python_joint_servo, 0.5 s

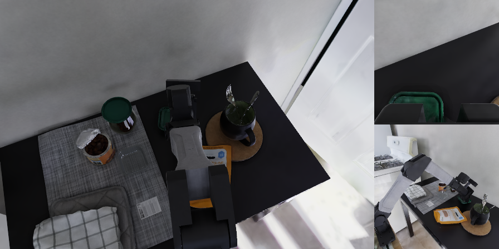R joints -14 133 92 -2 8 6, 553 -154 34, 68 -30 -67, -40 -91 1, 10. Camera 152 -6 780, 44 -18 -88, -37 -93 0
arm.servo_j([-0.242, 2.320, 1.609, -0.034, 0.132, 0.113])
arm.gripper.move(0.010)

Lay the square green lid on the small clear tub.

arm.servo_j([-0.207, 1.988, 1.342, 0.022, 0.099, 0.082])
arm.gripper.move(0.005)
